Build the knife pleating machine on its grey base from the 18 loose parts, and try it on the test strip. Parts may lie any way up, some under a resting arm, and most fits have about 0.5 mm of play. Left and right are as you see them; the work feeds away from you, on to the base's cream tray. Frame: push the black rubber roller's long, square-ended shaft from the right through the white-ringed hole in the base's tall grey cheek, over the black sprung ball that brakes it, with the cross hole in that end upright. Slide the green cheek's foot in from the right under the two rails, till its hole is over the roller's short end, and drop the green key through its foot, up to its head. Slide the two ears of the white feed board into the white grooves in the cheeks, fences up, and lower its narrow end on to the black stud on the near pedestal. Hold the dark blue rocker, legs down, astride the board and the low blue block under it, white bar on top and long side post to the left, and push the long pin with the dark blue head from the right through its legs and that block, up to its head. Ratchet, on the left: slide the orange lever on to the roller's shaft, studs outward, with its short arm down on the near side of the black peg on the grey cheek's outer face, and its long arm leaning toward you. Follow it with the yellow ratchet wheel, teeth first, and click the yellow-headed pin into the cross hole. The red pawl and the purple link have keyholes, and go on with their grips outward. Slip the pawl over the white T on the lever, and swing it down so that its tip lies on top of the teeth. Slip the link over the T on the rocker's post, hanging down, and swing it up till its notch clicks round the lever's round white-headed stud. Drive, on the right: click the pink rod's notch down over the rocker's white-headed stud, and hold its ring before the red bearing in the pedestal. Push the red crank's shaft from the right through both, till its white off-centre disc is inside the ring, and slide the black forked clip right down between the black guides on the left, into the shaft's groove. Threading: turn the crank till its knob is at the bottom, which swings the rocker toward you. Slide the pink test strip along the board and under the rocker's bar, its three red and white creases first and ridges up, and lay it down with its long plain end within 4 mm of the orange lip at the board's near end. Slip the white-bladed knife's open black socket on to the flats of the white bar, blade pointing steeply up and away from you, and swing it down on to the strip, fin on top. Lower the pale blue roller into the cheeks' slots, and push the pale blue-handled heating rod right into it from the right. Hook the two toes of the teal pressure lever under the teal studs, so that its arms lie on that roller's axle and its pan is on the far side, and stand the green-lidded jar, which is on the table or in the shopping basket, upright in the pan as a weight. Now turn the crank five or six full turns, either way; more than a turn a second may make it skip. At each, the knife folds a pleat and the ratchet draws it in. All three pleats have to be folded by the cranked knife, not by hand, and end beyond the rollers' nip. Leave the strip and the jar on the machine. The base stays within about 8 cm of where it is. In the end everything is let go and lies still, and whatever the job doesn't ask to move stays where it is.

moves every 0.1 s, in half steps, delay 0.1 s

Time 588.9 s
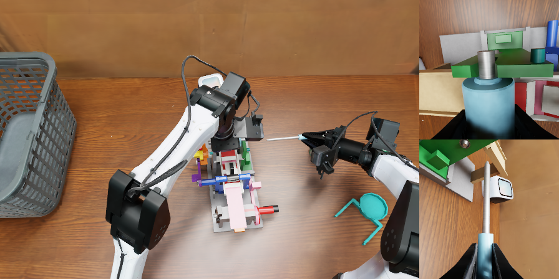C560 R562681358424535555496413550013 L507677353516597520509519402038

hold
L500504500
L500510500500498502490
L500516500
L500520500
L500520498
L500518498
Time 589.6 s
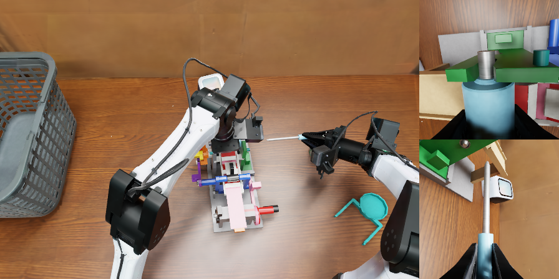C560 R562681358424535555496413550013 L508680353515597520509519402038

L500512498
L500506498
hold
hold
